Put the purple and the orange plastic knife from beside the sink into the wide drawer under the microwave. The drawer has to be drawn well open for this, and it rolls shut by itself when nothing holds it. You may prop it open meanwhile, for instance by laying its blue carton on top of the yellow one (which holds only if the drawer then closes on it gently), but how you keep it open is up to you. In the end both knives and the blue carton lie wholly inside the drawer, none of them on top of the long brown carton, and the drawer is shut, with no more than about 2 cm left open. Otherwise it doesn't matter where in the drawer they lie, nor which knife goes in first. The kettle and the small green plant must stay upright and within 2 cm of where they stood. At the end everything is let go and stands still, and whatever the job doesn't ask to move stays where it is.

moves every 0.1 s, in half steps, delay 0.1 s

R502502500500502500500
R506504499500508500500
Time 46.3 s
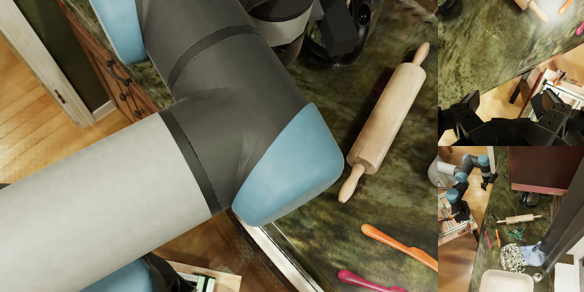C569 R516628315502600500521500402085

R514510497500516500500
R523518494500526500500
R529526491500536502500
R535530488500544502500
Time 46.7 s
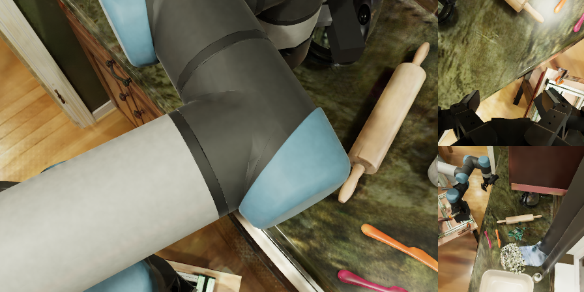C569 R519629315503600500510500400085

R540536486500550502500
R544540484500556502500
R546544481500562502500
R551546475502568502500
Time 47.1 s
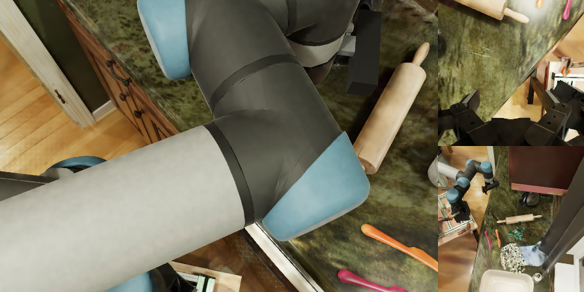C569 R527635312502600500477501403085

R551550471502570502500
R551552469500572502500
R550554467500574502500
R548554465500576502500
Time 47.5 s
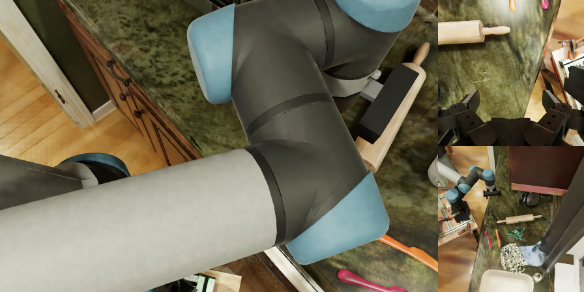C569 R537643308502600500437501422085

R546554461502576502500
R544554460500576502500
R541554458500574502500
R537552458500572502500
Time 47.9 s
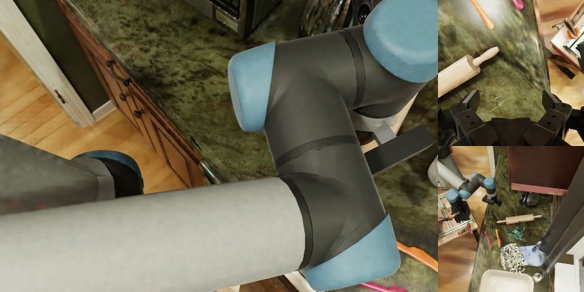C569 R546652301502600500408502460085

R533550457502568502500
R528546459502566502500
R524544462502562502500
R520540464500556502500
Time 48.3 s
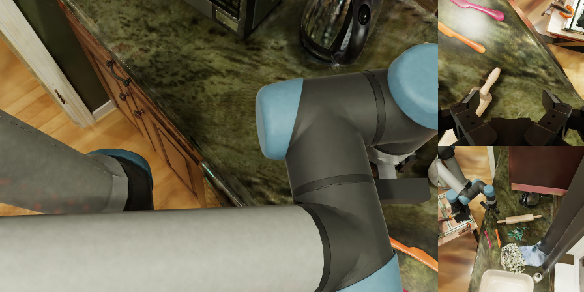C569 R553659294502600500400502503085

R515538467500548502500
R511532471500540502500
R508528477500534502500
R504522482500526502500
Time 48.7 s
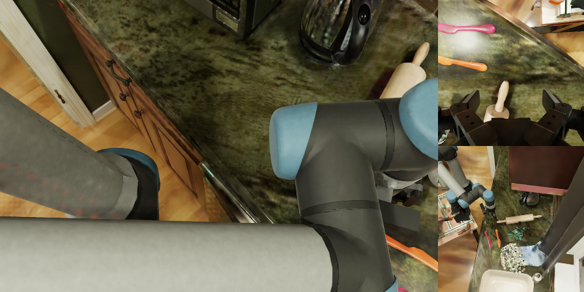C569 R557665288502600500405502532085

R501516490500516502500
R496510496500506502500
R496508498
R496506498
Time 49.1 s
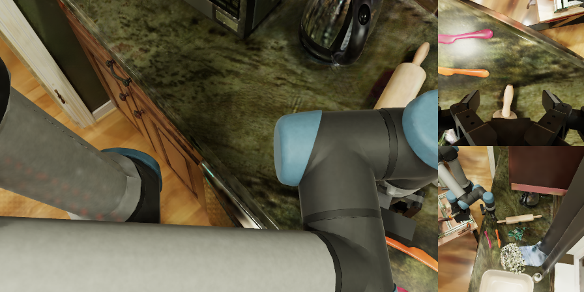C569 R557666287501600499409501541085

R496506498
R494506499
R496504500
hold
hold
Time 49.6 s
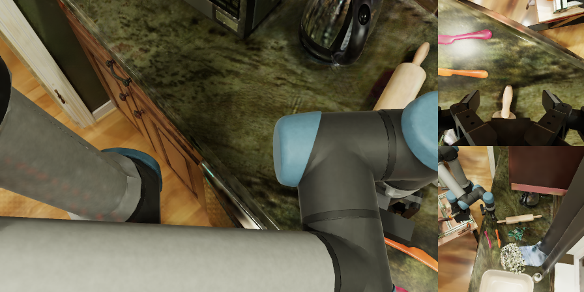C569 R557667286501600499409501541085

hold
R500502498500504500500
R503508492500512500500
R508516483502524500500
R513524475502538500500
R517532468500548500500
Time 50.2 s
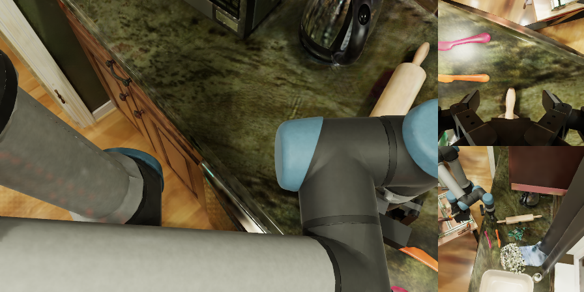C569 R558669284501600500413501550085

R518538462500558500500
R519542456500564500500
R517544454502572500500
R515546451500574500500
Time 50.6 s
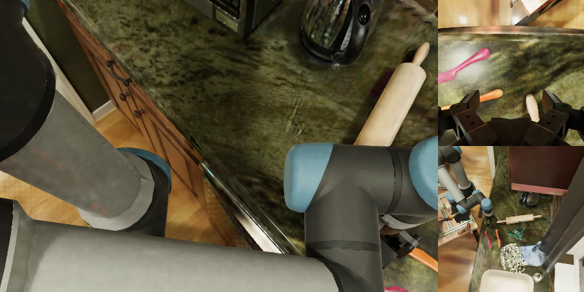C569 R561676277500600500437500578085

R511548449500576500500
R509546449500574500500
R507546448502574500500
R505542452502570500500
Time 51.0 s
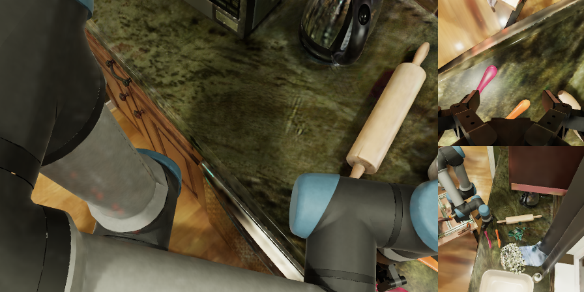C569 R563684268500600500480500598085

R503538456500564500500
R502532462500556500500
R501528470500546500500
R500520478500534500500
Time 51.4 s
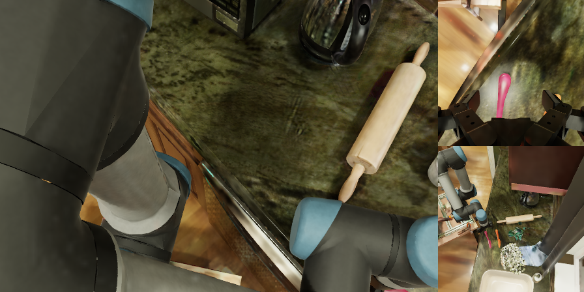C569 R564691260500600500520500598085

R499512486500522500500
R499504494500510500500
hold
hold
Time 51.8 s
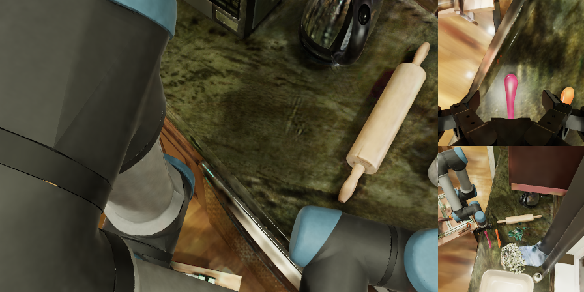C569 R563693258500600500532500595085

hold
hold
R500510500500500500460
R498520500500502500460
R498518500500502500460
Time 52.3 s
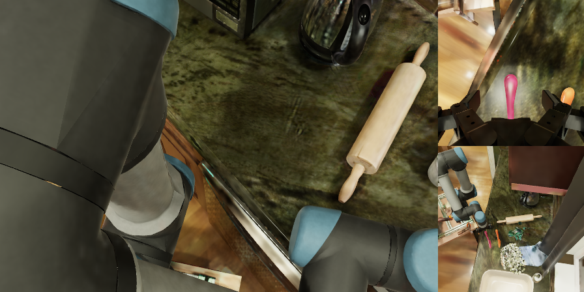C569 R563694258500600500532500595077

R498516500500502500473
R498516500500500500487
R498518500
R500516500
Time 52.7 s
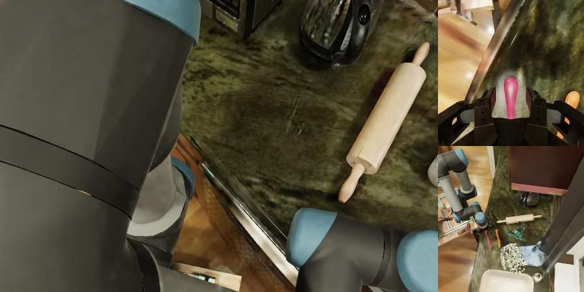C569 R563697258500600500533500594042

R500516500
R500516500
R500512500
R500506500500500500460
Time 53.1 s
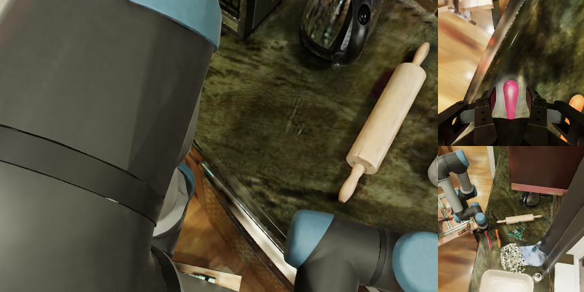C569 R563700258500600500533500594042

R500502500500500500460
R500500500500500500460
R500500500500500500473
R500500500500500500479
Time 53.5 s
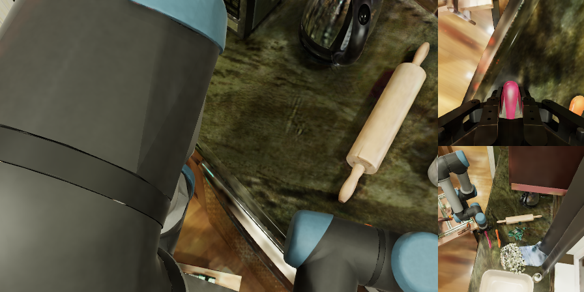C569 R563701258500600500533500594021

R500500500500500500479
R500500500500500500479
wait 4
R500488500
R500476500
R502468500
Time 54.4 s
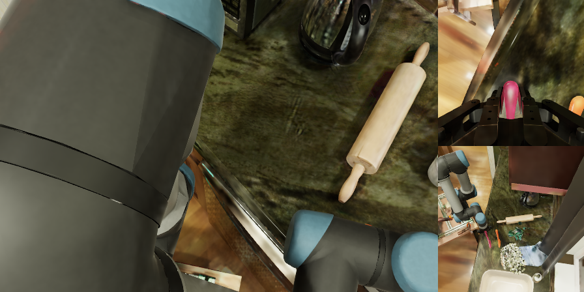C569 R563700258500600500533500594021

R504466498
R504478498
R504488498
R504496500
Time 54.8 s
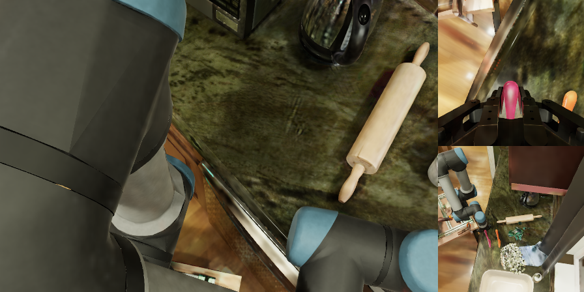C569 R563695258499600500533500594021

R502496500
R502496500
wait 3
R499494510500494500490
R492482537500478500490
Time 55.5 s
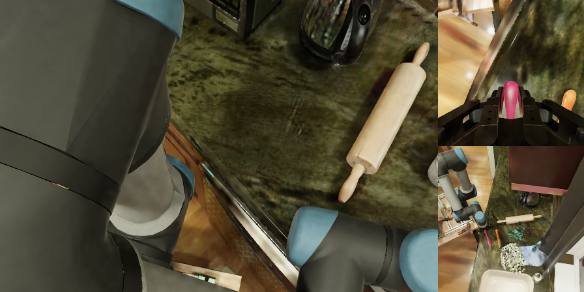C569 R563695258500600500533500594021

R478464576500456500490
R458446614500432500490
R433430640500414500490
R407418655500398498490
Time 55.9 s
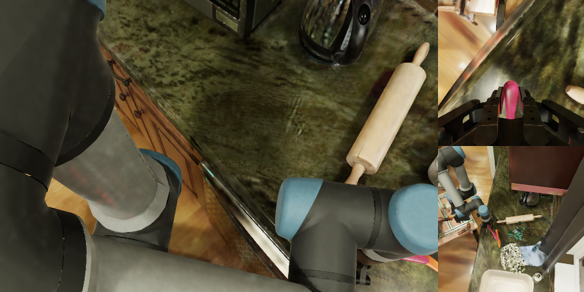C569 R557688273499600500503500600021

R377412660500386498490
R349410653500378500490
R325412633500376500490
R310416605500376500490
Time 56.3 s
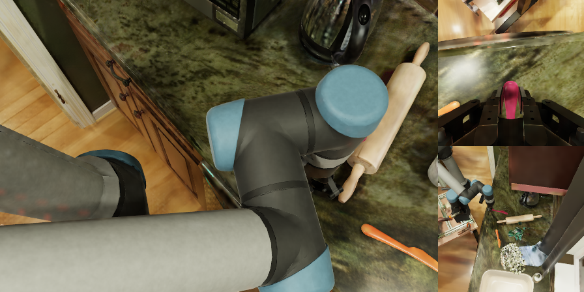C569 R534672301500600500435500576021

R307424574500382500490
R312434545500388500490
R331444519500400500490
R359456501502416500490
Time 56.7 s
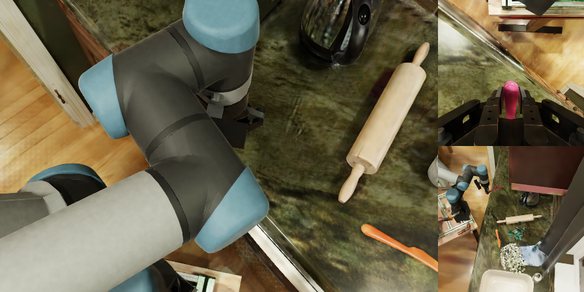C569 R499658314500600500401500512021

R394468493500438500490
R437482491500462500490
R472492495500484500490
R494498499
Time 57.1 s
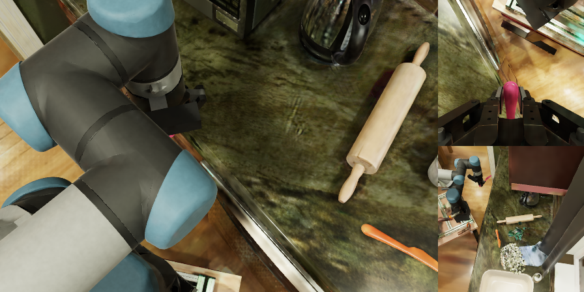C569 R481653313500600500403500476021

hold
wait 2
R502500504500496500490
R503500510500490500490
R508500523500480500490
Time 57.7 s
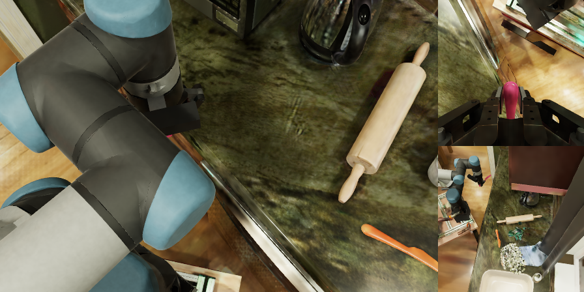C569 R481653314500600500404500473021

R510500535500470500490
R515500548500460500490
R516504560500452500490
R517508570500444500490
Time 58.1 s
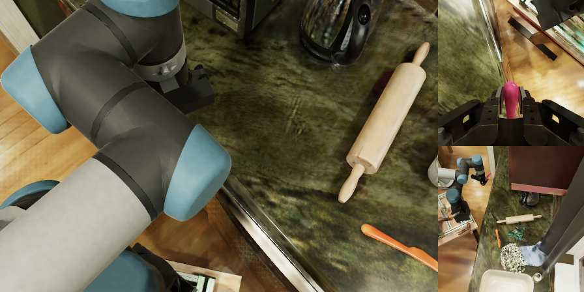C569 R483653320500600500411500455021

R516514582500436500490
R515520590500430500490
R510530598500428500490
R503538603500424500490
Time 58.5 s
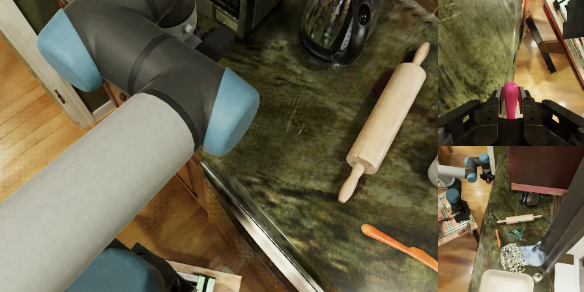C569 R486656336500600500436500423021

R497546606500422500490
R491554610500422500490
R485564609500422500490
R477570606500422500490
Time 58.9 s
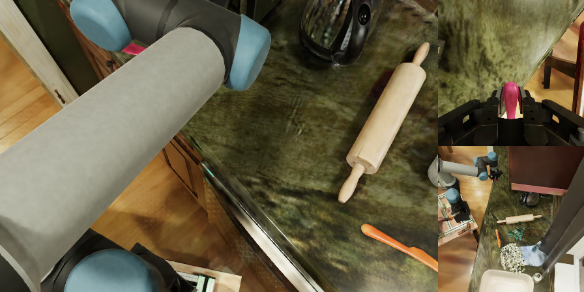C569 R485664355500600500481500402021

R471576600500424500490
R466578591500428500490
R463580583500434500490
R460578574500440500490
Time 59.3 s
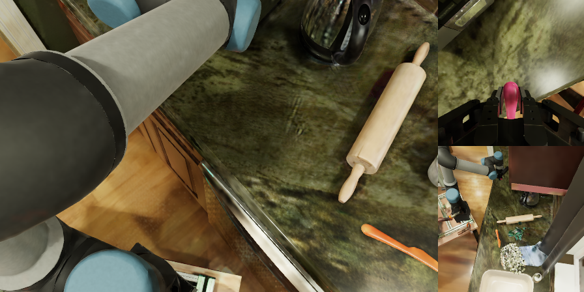C569 R480678373500600500528500404021

R461574564500446500490
R464566553500452500490
R470556541500462500490
R475542530500472500490
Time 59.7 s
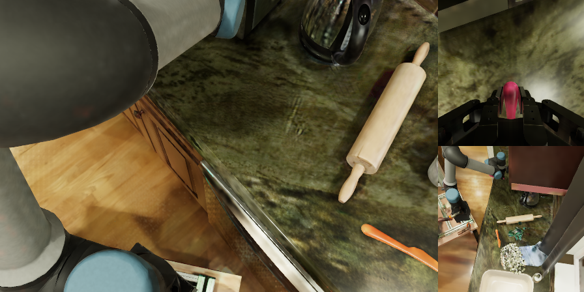C569 R473691385500600500558500419021

R484526516500482500490
R493512507500492500490
R498504502
hold
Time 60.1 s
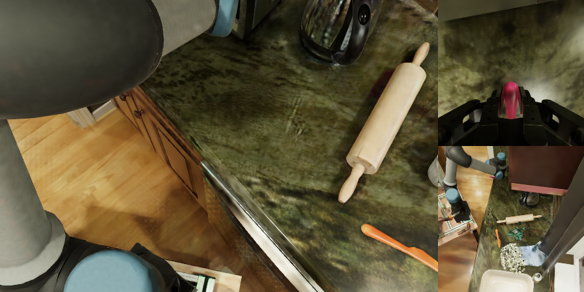C569 R471695388500600500566500425021

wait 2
R500512500
R500522502
R502528502
R502528500
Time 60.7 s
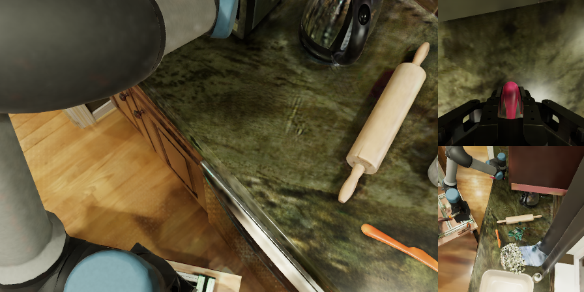C569 R471697388500600500566500425021

R500520496498500500520
R500512496498500500520
R500504496498500500520
R500504496500500500513
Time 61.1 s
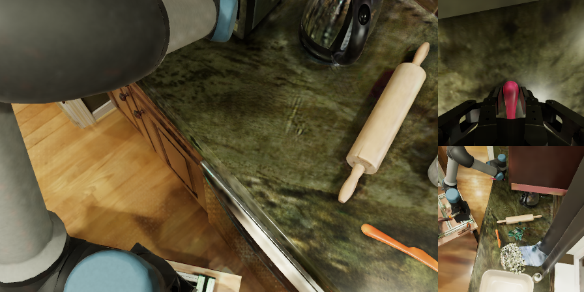C569 R471700388500600500566500425033

hold
hold
hold
hold
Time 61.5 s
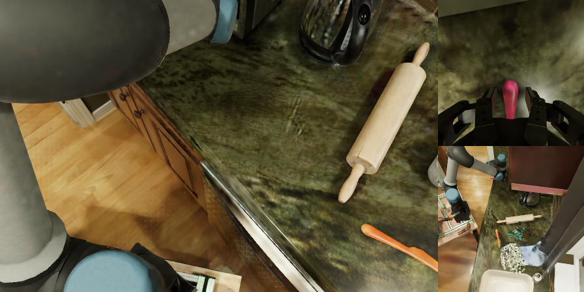C569 R471700388500600500566500425040

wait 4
R493500493
R483500486
R476498479
R476498479
R476498479
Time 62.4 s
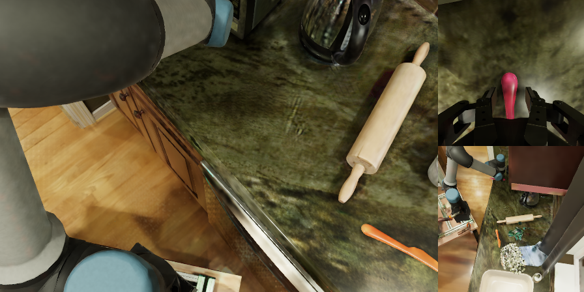C569 R468701385500600500566500425040

R476498481
R474496481
R474496481
R474498479
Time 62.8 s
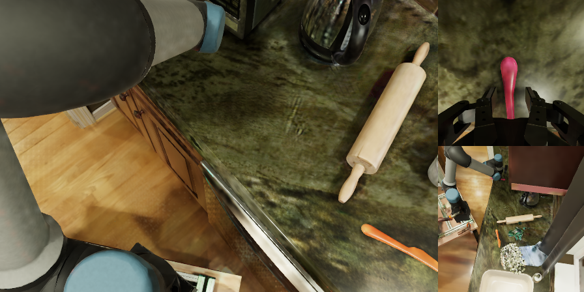C569 R464701382500600500566500425040

R474498479
R474498481
R474496481
R474498481
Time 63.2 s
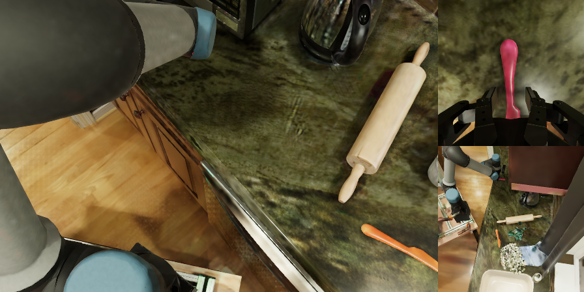C569 R460701378500600500566500425040

R474498479
R474498479
R476496481
R483496488
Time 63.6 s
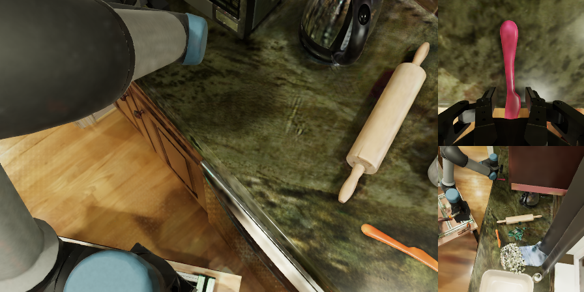C569 R456700374500600500566500425040

R485498488
R483498488
R483498486
R483498488
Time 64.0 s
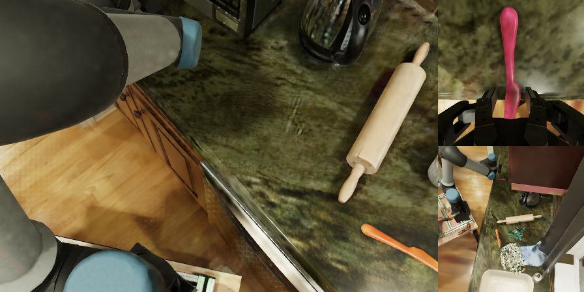C569 R453700372500600500566500425040

R485498488
R485498490
R487498491
R487498491
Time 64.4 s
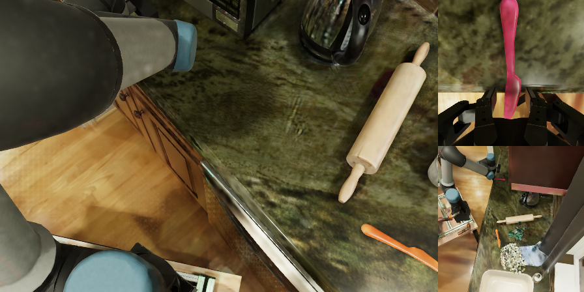C569 R451700370500600500566500425040

R489498491
R489498493
R491498493
R490498495
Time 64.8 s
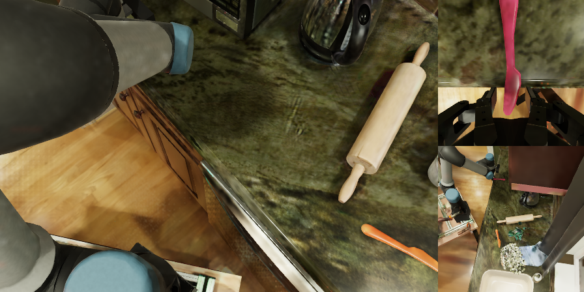C569 R449700369500600500566500425040

R492498495
R492498495
R492498495
R492498495
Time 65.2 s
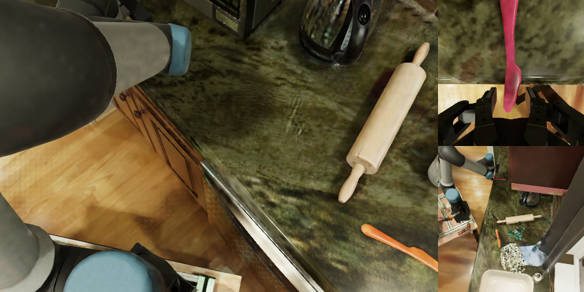C569 R448700368500600500566500425040

R492498497
R492498495
R492498495
R494498495
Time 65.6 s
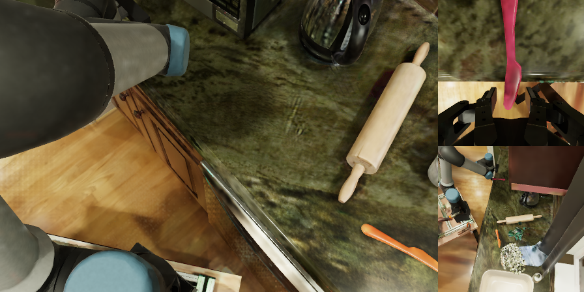C569 R447700367500600500566500425040

R494498497
R492498497
R492498495
R492498495
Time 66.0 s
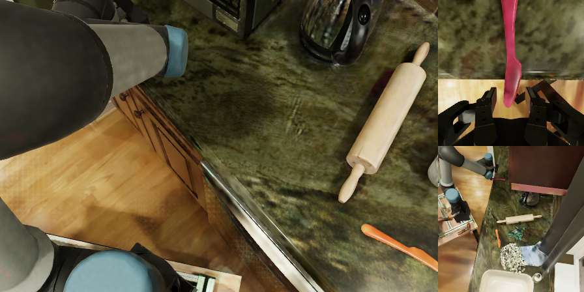C569 R447700366500600500566500425040

R494498495
R494498497
R496498498
hold
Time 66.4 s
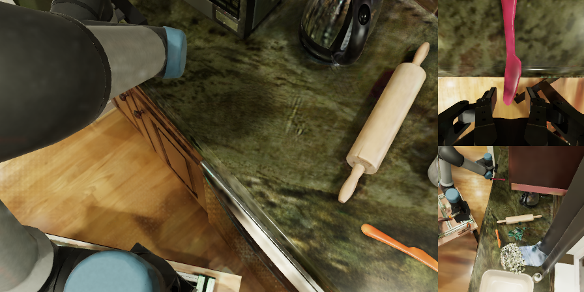C569 R446700366500600500566500425040

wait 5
R500500502489500489500
R498500502478500476500
R498502504469500467500
R498502504469498467500
R500506504471498467500
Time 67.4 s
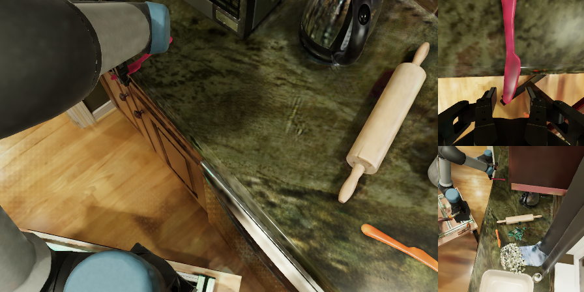C569 R446700366515598486565480427040

R500508502471498467500
R502510500471498467500
R502510500469498469500
R502510500469498469500
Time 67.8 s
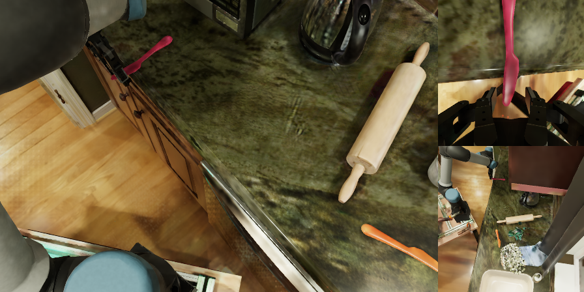C569 R446701366535588469559453434040

R502510500469498469500
R504508498471496467500
R506508499471496469500
R506506497469496469500
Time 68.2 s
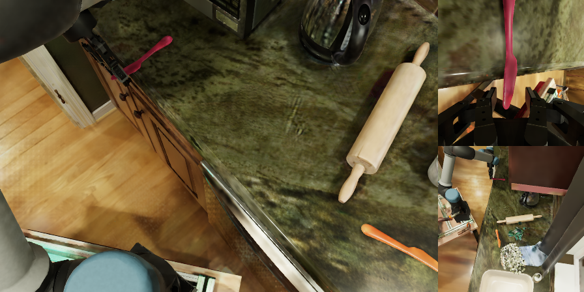C569 R446702365553572454548431446040

R506506499469496469500
R502504498480496480500
R502504500480496480500
R502502498476496477500
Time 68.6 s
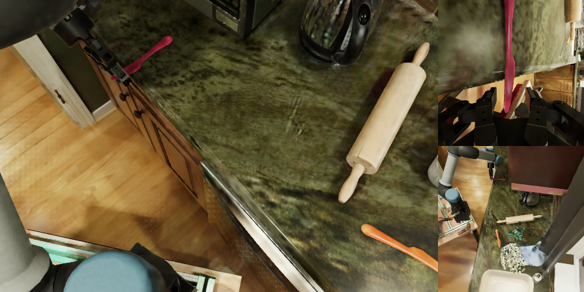C569 R447703364565553445536416460040

R502502500480498480460
R500502500493500493460
R500502502500500500461
R500502502500500500475
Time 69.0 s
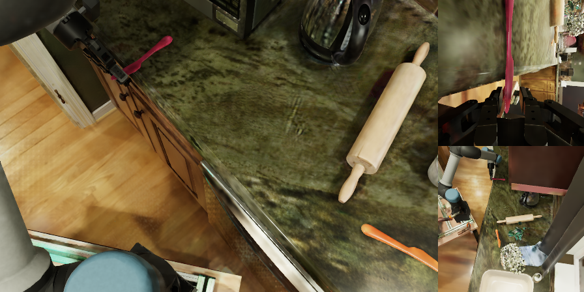C569 R448703364570542442528409468018

R502502502500500500489
hold
hold
hold
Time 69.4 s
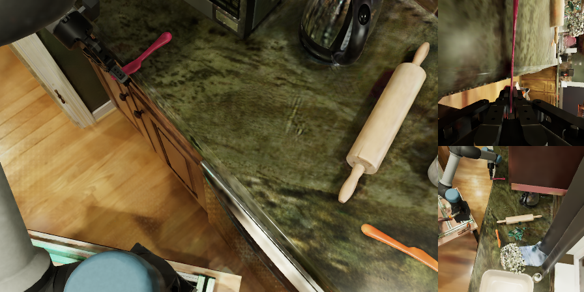C569 R448702364570542442528409468003

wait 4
R498492500
R498480498
R498482498
R500492500
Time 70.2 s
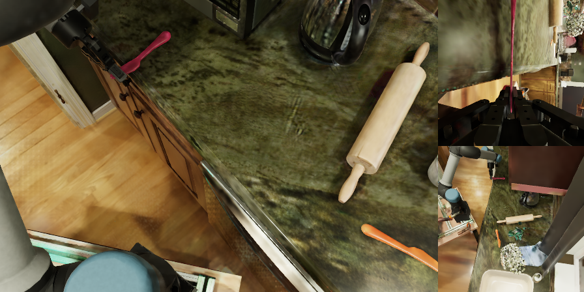C569 R447700364570542442528409468003

hold
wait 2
R496498498498498502497
R485490490495492508497
R470482479490484517497
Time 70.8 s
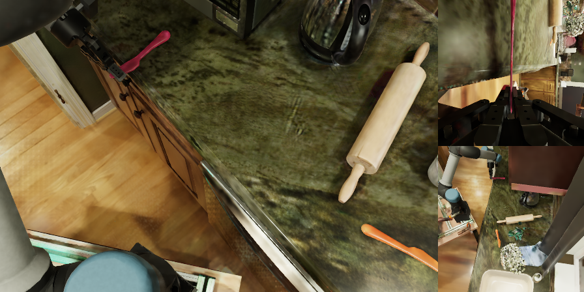C569 R447700363570542442529409469003

R455472467485476525497
R446468456481470532497
R441464446478464534497
R440464439476460538497
